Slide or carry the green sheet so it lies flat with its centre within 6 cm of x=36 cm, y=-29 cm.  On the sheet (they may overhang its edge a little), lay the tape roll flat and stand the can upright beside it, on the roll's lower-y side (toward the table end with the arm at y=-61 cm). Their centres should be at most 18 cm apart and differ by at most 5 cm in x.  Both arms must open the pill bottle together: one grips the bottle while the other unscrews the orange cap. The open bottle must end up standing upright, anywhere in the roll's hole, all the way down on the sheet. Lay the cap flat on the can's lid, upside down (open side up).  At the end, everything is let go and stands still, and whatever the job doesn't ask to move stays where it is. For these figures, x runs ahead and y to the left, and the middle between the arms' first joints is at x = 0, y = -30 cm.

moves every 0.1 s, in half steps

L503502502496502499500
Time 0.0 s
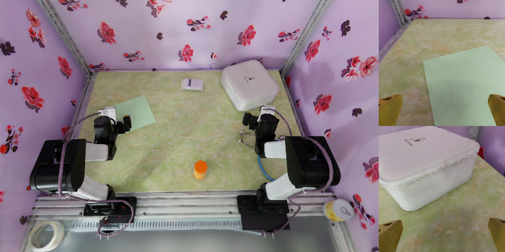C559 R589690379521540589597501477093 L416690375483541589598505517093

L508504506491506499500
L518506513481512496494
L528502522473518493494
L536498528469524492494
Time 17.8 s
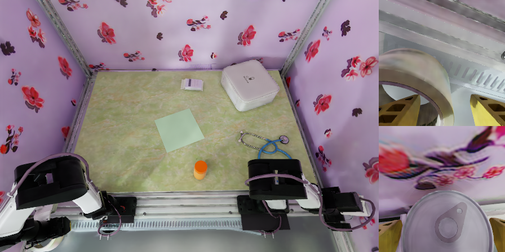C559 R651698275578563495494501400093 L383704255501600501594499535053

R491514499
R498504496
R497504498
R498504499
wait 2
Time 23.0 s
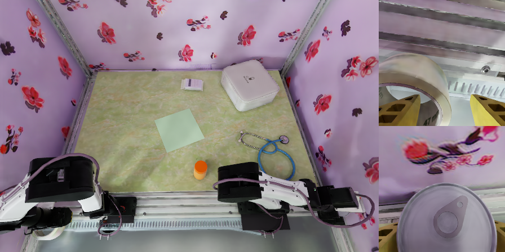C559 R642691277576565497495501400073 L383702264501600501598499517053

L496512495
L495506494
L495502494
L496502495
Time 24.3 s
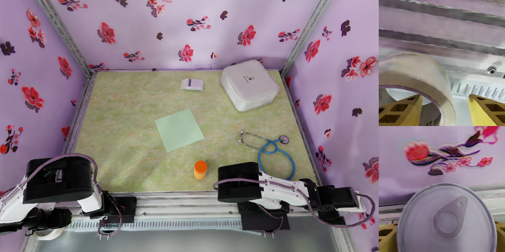C559 R643690277576565497495501400073 L383703263500600500598500518047

R499478512500492500490 L503512485501502498460
R496472519499486502490 L500508493500502500460
R488474531499482502490 L497504500499504502474
R482480539499476504490 L499502502499502502486
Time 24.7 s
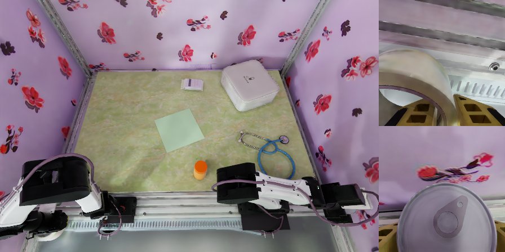C559 R645683279579561499499500400073 L383704261501600501598499519015

R474496550500470507490 L499502502499502502486
R471508555500466510490 L499504502499502502486
R470512560500464510490 L500488503
R469512561500464510490 L503470502
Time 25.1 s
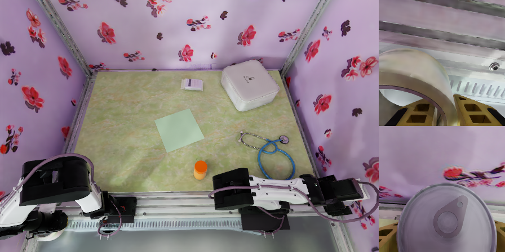C559 R643682287578562510513500401073 L383704261501600501598499519015

R471508558501464508490 L505442506499506502490
R472506554500466507490 L512414511500508500490
R474506543500472507490 L511406513500508500490
R473506545500472507490 L508414537501514498490
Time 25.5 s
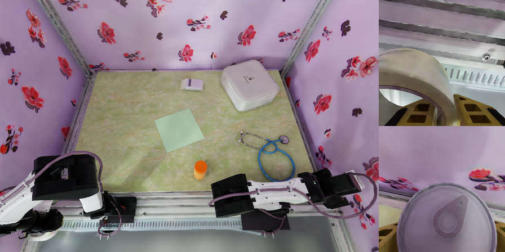C559 R641681294575562521527500404073 L383696262498600499599502516015

R471506548500470507490 L511428564502518494490
R474508540501474506490 L515444562503516492490
R473508537501474506490 L514456566502508497490
R470510535501474506490 L511466574501504498490
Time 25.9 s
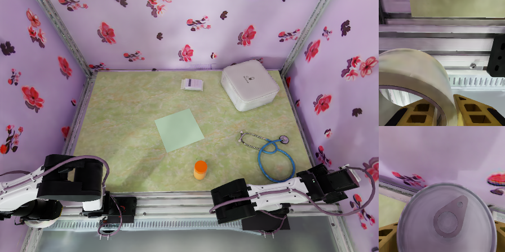C559 R639681299573562529537500407073 L383691272500600500600500502015

R468510538498472506490 L507470583501506498490
R465510539498470506490 L512472587501504498490
R465512539500470507490 L517474583502500501490
R465510536500470507490 L520474583502498501490
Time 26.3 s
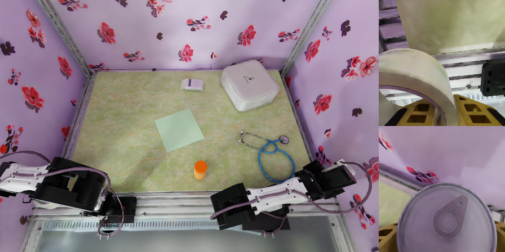C559 R636681304569562537547500412073 L384690286501600499600499490015

R463510538501470506490 L528474581502498501490
R462508539501468506490 L536476580502498501490
R462508539501468506490 L539476577503498502490
R462510539500468507490 L547476572503498502490
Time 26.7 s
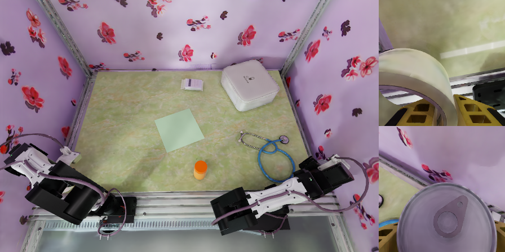C559 R633681309564562545557500418073 L390691299501600499598499482015

R461510541498468506490 L553476567503498502490
R462508539498468506490 L557476565503498502490
R462508537501470506490 L564478558502498501490
R463510535500470507490 L568478553503498500490
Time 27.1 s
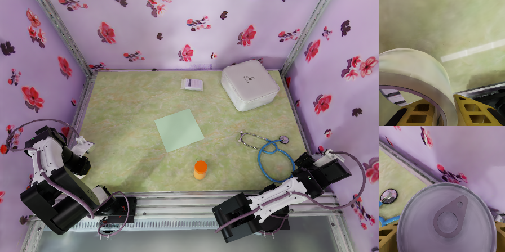C559 R630680315559562553567499426073 L399690310500600498596499473015

R463512535500470507490 L570480550503498500490
R460512535500470507490 L574480545503496500490
R461512534500470507490 L576480544503498500490
R461510534500468507490 L579482544503498500490
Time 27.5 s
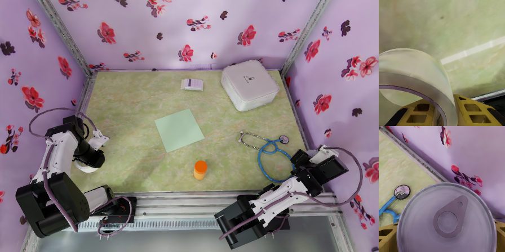C559 R626680320552562559575500434073 L412691317500600498594499465015

R468510524500476507490 L554482534504492501490
R467508523498474506490 L553482535504492501490
R463508525499472504490 L560482543504494501490
R458508529501470506490 L573482552506500502490
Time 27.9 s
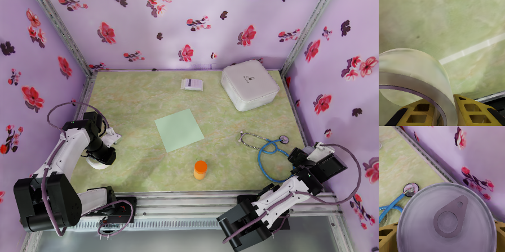C559 R624680323546562564581499442073 L422691321500600496592498460015

R461510521500474507490 L557482548507498500490
R461512521500474507490 L555482551510496500490
R459512520499472509490 L561484556510496500490
R454512524499468509490 L578484563510502500490
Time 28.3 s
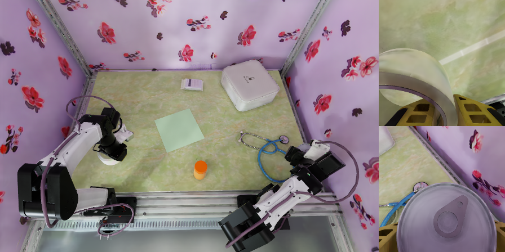C559 R621680326540561568587499450073 L432692325499600494589498455015

R459512520499474509490 L564484555510500500490
R456512520499472509490 L562482554513498499490
R455512522499472509490 L567484555511500498490
R452512522499470509490 L582484561511504498490
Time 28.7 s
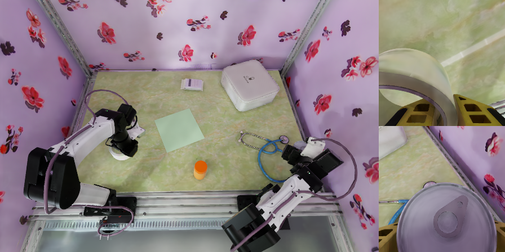C559 R617680329533562571591499459073 L442693330499600495587499450015

R458510517499474509490 L567484555511502498490
R458508517500474507490 L567484555511500498490
R457508519500472507490 L571484553508502499490
R452510522499468509490 L586486559508506499490
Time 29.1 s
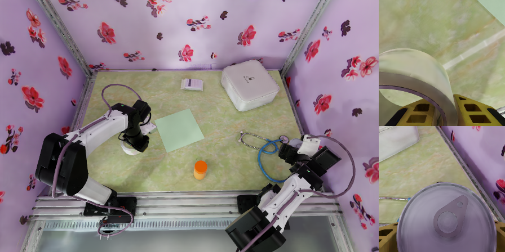C559 R614680332526562574595499468073 L453693336498600496584499445015

R458510517499474509490 L570486547508504499490
R458506517500474507490 L568486546510502497490
R457504519501472506490 L571484548507502497490
R455504522501468506490 L587486554507506497490
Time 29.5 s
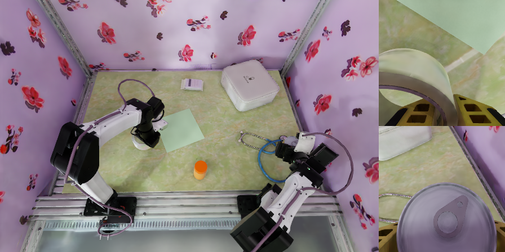C559 R610681335518563575597499477073 L464694343499600497580499440015

R461506517501474506490 L570488543504504498490
R461504517501474506490 L566490535504504498490
R459500520504472505490 L569490537503504500490
R457500523504468505490 L585490543503508500490
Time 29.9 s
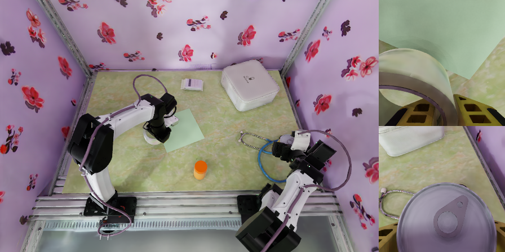C559 R606681337510564576599500487073 L475695349500600499577499436015

R462500519504474505490 L567490530
R459498520505474503490 L558502522
R455496522505472503490 L554512521498500503490
R456496520505472503490 L557516523
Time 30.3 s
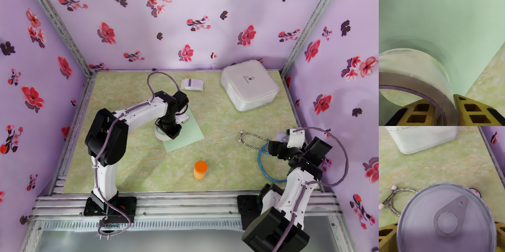C559 R602682340502564576600501497073 L485698354500600499574499433015

R452496522505470503490 L547528516
R445498525504468505490 L535532510
R437498526504464505490 L525526510
R437496526504464505490 L521518515504496498490
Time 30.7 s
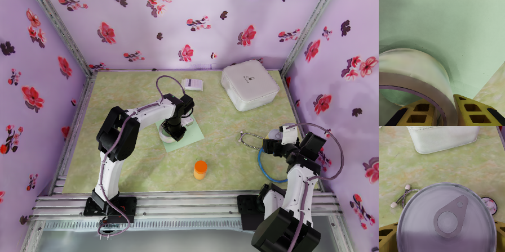C559 R595682344491565575599501510073 L488704354498600496573499432015

R438496525504466505490 L520506514507496497532
R438496525505466503490 L520506514505496496532
R438496525505466503490 L516506512504496498524
R438496525504466505490 L513508506
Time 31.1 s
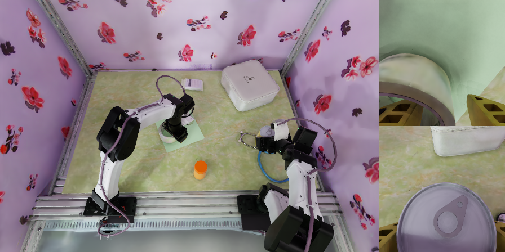C559 R587683348480565573597501525073 L489704356499600498573499432046

R441496524504466505490 L511492505
R441496524504464505490 L511474505
R443496521504466505490 L516446499502496501507
R444496519505468506490 L518418488502496501507
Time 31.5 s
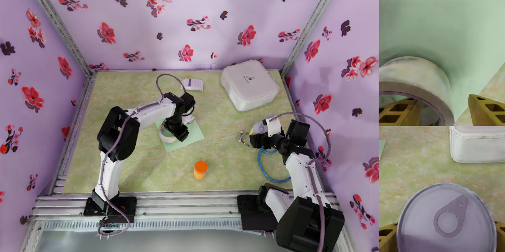C559 R580683352470565570592501538073 L490702357500600499574499432051

R452496512505472506490 L515414479
R449498510503472507490 L516408460498496503507
R441498510503472507490 L517400448498496503507
R436498511503470507490 L522390442
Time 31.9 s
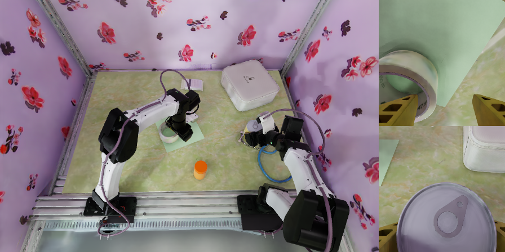C559 R573683355463565566588501548073 L494694353499600498573499432058

R424502507503468507490 L526384435503496500508
R414504507501466506490 L527388431503494500508
R405504506500466507490 L524394429502492501500
R407504507500468507490 L523412426500492503507
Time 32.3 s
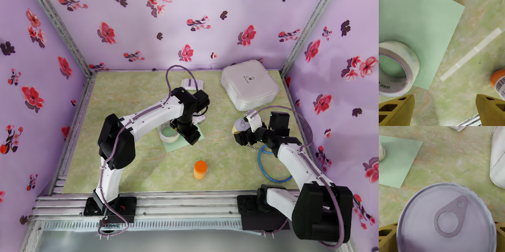C559 R560683357451564559577501564073 L501682344500600499572499430067

R411506508501472506490 L523426423500492503507
R411506508499472504490 L522436420500492503500
R437506506499480504490 L514442439502490501500
R438504508498482503490 L518444440504490498508
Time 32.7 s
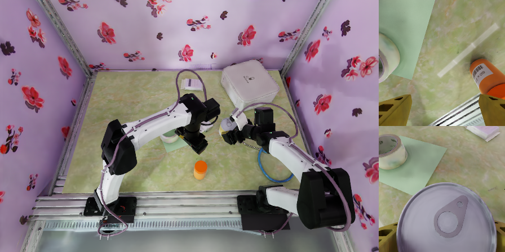C559 R546684358442563551567501575073 L506679334498600497572500430074

R431506507498480503490 L522446435504490498507
R414510507498474503490 L530448423504490498500
R434510502498480503490 L524450436504492498500
R438510505498482503490 L522454442504492498500
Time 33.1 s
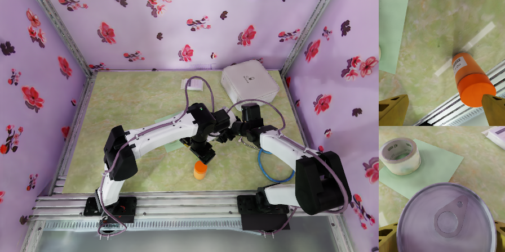C559 R535685360436563544557501582073 L512678323497600497571500430079

R432510506498480503490 L518458447504490498500
R415512506496474502490 L521460439504490498500
R433512501496478502490 L516464450504492498500
R438520500496482502490 L511468461504492498500
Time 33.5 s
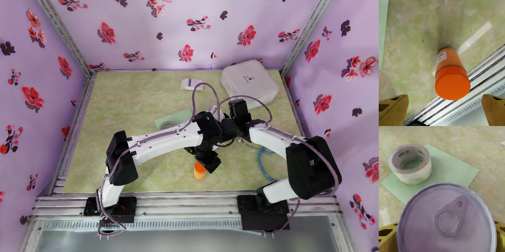C559 R523685362432563536548501588073 L516677315498600498572500430079

R442526498496486502490 L503470478504490498500
R438532498496484502490 L502472484504492498500
R446530496496488502490 L502474484503492500500
R463528501496494502490 L500474486503494500500
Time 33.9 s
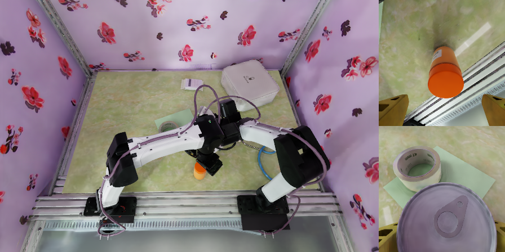C559 R513689362429563531541501591073 L517677313498600498573500432079

R474528501 L498474489
R482528502 L497474493
R486528500 L496474495
R487526498 L496474495
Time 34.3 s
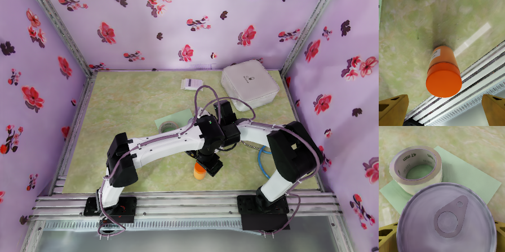C559 R510692363429563531541501591073 L517676313498600498574500432079

R488524496497498500490 L496474495
R492522494 L496476495
R496524495 L493484495
R497528493 L494490498
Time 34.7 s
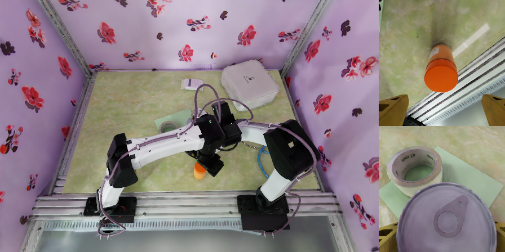C559 R509693364429562532540500592073 L518674312498600498575500433079

R500528493494498501490 L494492501
R501524488493498500490 L498492503
R502522487493498500490 L500494503
R503520485493498500490 L500494503
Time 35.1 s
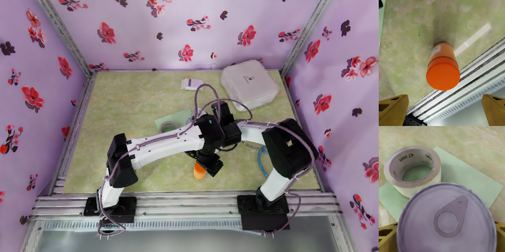C559 R509694364428562532540499592073 L517674312497600499575501434079

R503520485493498500490 L500496503
R503522485493498500490 L502496501
R503522485491498499490
R504520483491498499490
